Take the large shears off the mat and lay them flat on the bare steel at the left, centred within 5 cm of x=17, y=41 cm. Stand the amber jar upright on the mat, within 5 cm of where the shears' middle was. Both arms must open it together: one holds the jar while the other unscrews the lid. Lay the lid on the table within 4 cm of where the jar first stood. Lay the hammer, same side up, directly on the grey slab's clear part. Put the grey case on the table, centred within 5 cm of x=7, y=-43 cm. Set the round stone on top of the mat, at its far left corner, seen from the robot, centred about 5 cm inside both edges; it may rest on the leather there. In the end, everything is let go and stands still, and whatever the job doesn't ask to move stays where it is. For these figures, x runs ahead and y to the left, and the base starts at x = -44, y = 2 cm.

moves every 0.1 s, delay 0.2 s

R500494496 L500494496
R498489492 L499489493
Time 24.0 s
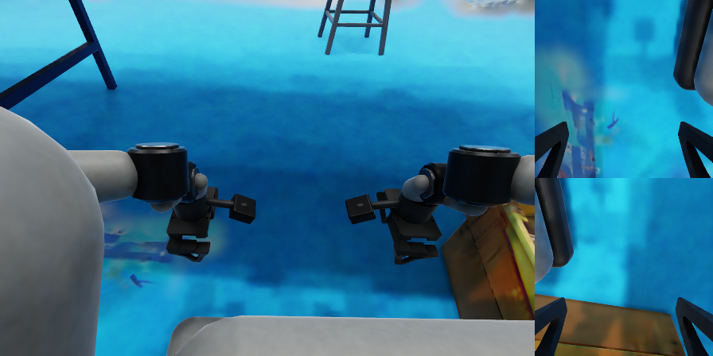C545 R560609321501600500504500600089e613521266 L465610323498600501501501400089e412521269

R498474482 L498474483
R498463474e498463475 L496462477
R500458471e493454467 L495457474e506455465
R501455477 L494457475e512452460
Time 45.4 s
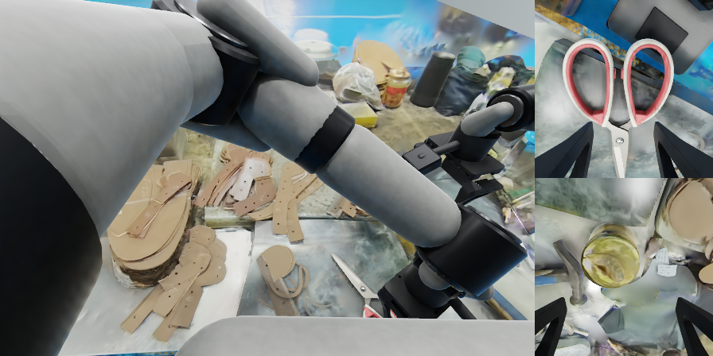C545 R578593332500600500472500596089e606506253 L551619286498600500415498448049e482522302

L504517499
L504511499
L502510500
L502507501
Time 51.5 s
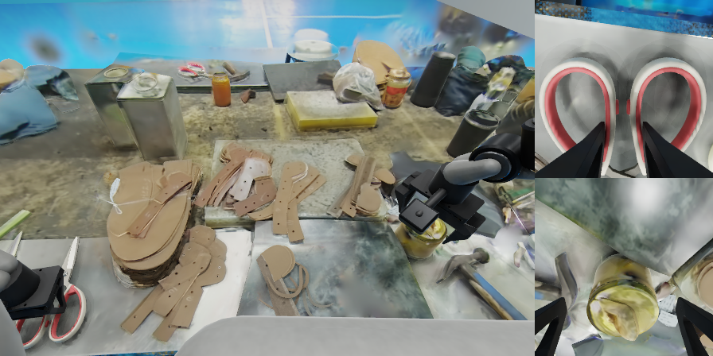C545 R573608322501600500441501581089e607510254 L396632292499600501401500483030e411511252

L501504497499500499521e497504499
L500502494498500499518
L500503490
L500502493
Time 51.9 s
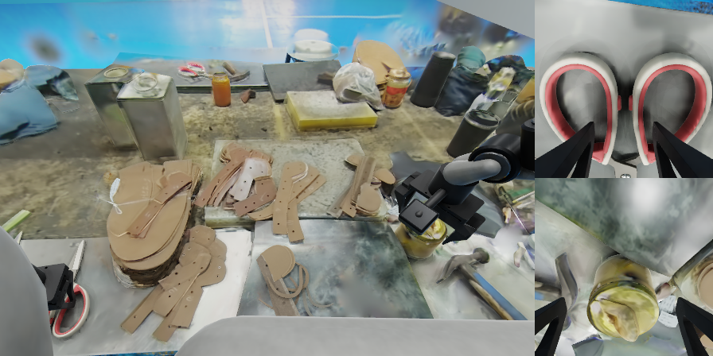C545 R573608322501600500441501581089e607510254 L396634294500600502401500483049e411513254

L500501494
L500501496
L500500497
L500500498
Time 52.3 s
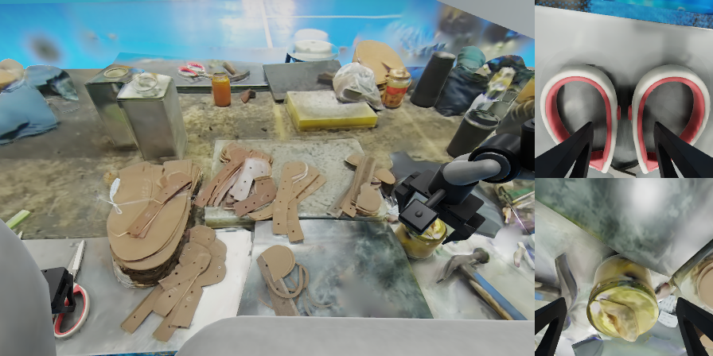C545 R573608322501600500441501581089e607510254 L396635293500600501401500484049e411513254

hold
hold
hold
R500508501 L499492499
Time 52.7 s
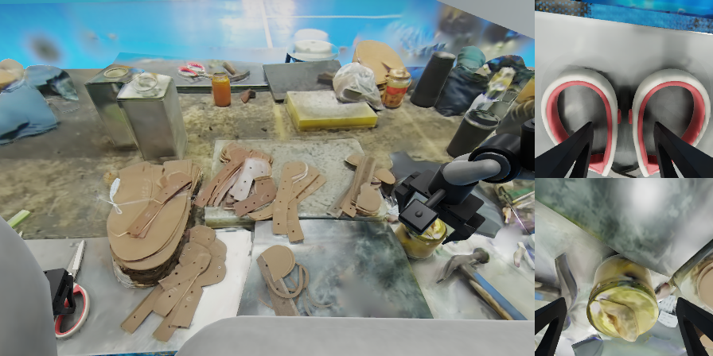C545 R573608322501600500441501581089e607510254 L396635292501600501401501484049e411513253

R500516501 L499484499
R500524499 L500467497
R504526500 L502454499
R506518502 L500447496
R507509504 L499445493
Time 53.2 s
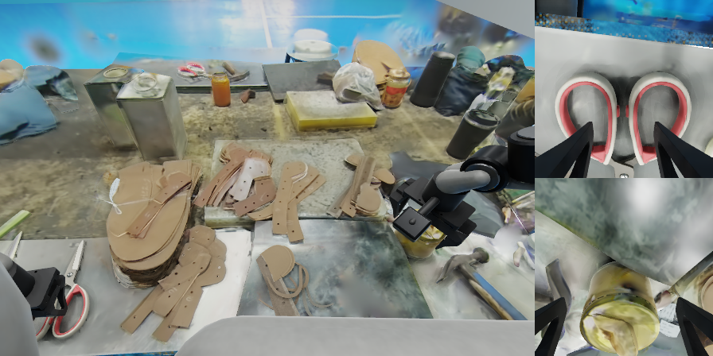C545 R573616323500600500441500580089e607513257 L397625289501600498401501484049e411509246

R511503508 L500459495
R514501511 L500473499
R515499513 L502487501
R515500512 L502494502
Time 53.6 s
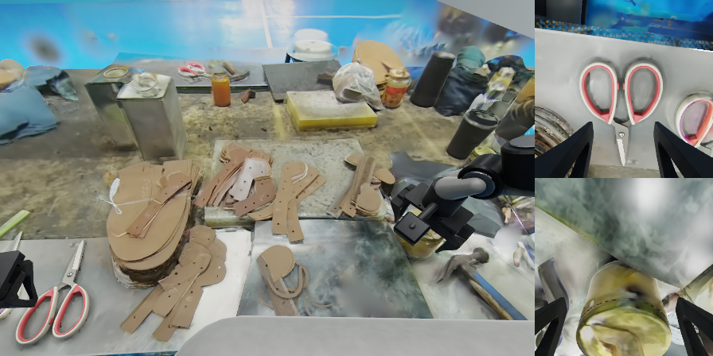C545 R577618325501600500441500581089e607515259 L396609286501600499401501483049e413504233

R511500509 L500496504
R507500505 L501497503
R503500502500500501460 L501497503
R502500501500500501460 L500498502
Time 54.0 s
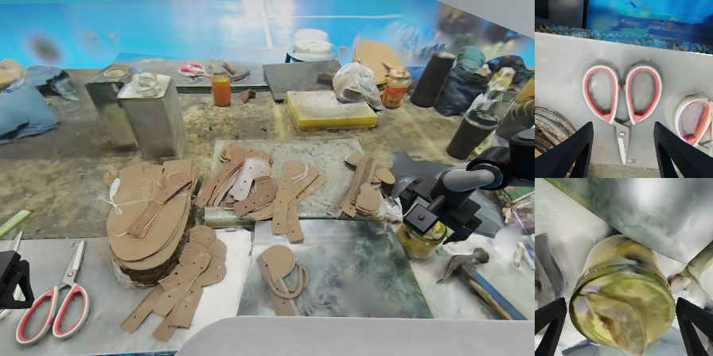C545 R581618329501600500441500581089e607515260 L397608286501600499401501483049e413504232

R502500501500500501460 L499498502
R501500501500500500460 L499498501
R502500500500500500460
R502495500
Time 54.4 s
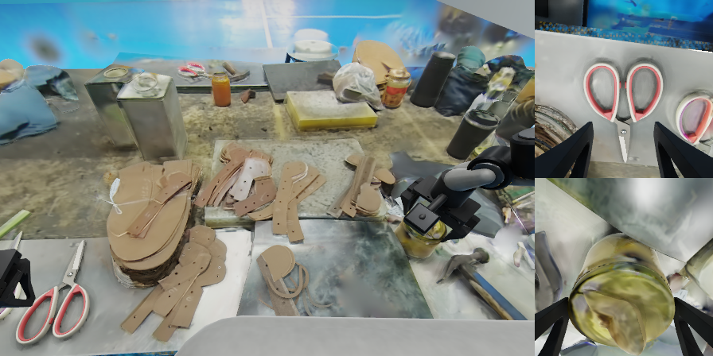C545 R581618329500600501441500581083e607516260 L397608286501600500401501484049e413503231

R501490500
R500478501
R501468502
R499468504
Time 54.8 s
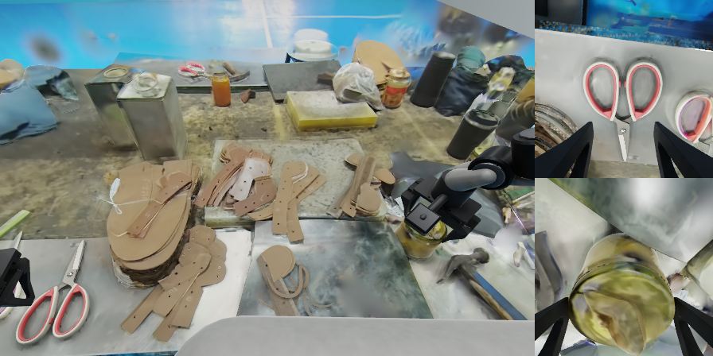C545 R582617328501600499441501581083e607514259 L397608286501600500401501484049e414503231

R499475504
R499487501
R498492501
R498494502
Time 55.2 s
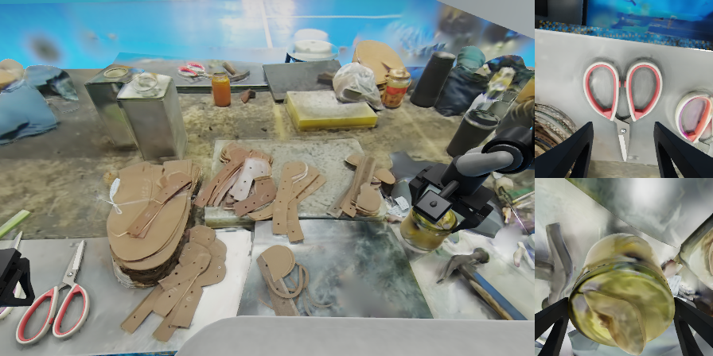C545 R582609328501600500441500581083e607511256 L397608286501600500401501484049e414503231

R498494502
R498494502
R498494502
R498494502
R499496501
R500498500
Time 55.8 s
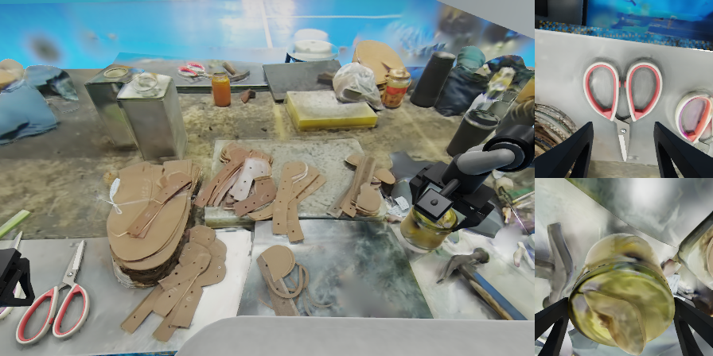C545 R582608329500600501441500581083e607511256 L397608286501600500401501484049e414503231

hold
hold
R498492498 L506496501498498500540
R496486497 L511492501496495499540
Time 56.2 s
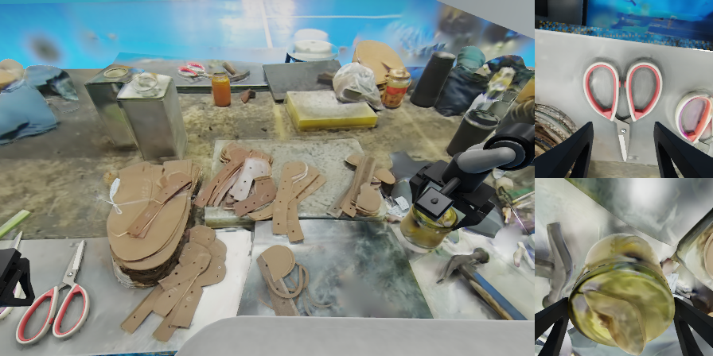C545 R582608329500600501441500581083e607510255 L397608286501600500401501484049e414503232

R482482486500500502490 L530491504491489496526
R471481475 L544492505485485495506
R461487466499500503490 L557495507481482492500
R460493464 L560498505480479491500
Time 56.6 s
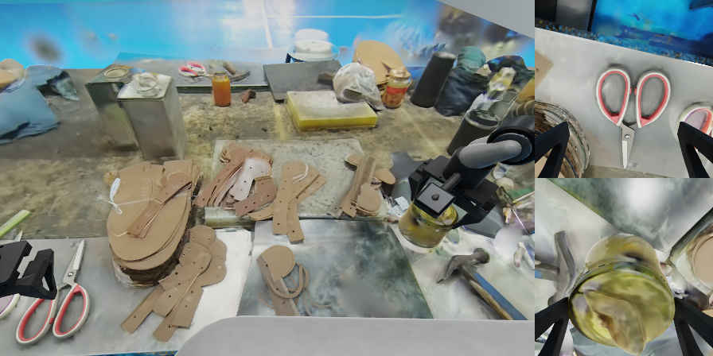C545 R574602323498600500440499580083e606508251 L408604287505599487405501469088e414503235

R458498463500502502490 L562501503479478489500
R456501463501501503490 L561502504480478488500
R460509467501500503490 L560502505482478486500
R465515471501500502490 L560502504483478485500
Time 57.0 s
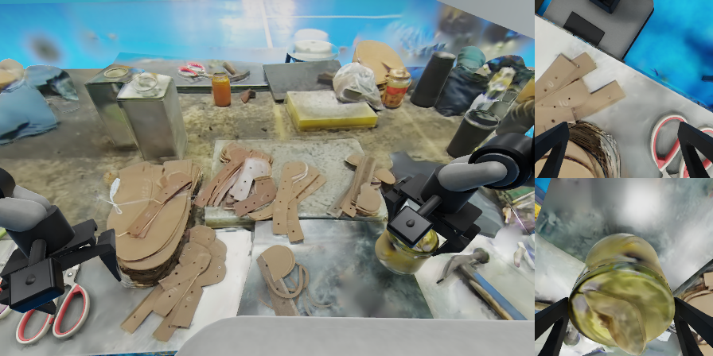C545 R555601307494600498441498581083e606506246 L434602289527590465419502442088e414504246

R479520483 L561502503484478484500
R487521491 L562501503485479483500
R497519498e495501516 L561501504486479482500
R499515500e495499513 L561502505488478481500
